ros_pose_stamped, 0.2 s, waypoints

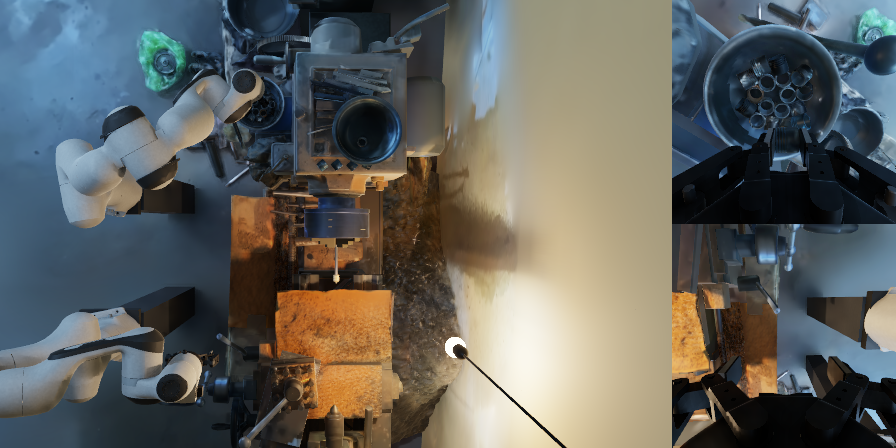R 321 -253 309, -5 1 -100, -100 1 5, 85. L 464 595 9, 0 13 -99, -64 76 10, 24. Camera 689 141 1981, 3 0 -100, 100 1 3
right_pose: {position: {x: 0.3206, y: -0.2530, z: 0.3088}, orientation: {x: 0.703, y: -0.711, z: -0.020, w: 0.014}}
right_gripper: {position: 0.0849}
left_pose: {position: {x: 0.4635, y: 0.5954, z: 0.0095}, orientation: {x: -0.339, y: 0.939, z: 0.061, w: 0.021}}
left_gripper: {position: 0.0241}

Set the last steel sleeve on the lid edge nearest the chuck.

left_pose: {position: {x: 0.4642, y: 0.5905, z: 0.0260}, orientation: {x: -0.337, y: 0.939, z: 0.061, w: 0.022}}
left_gripper: {position: 0.0003}
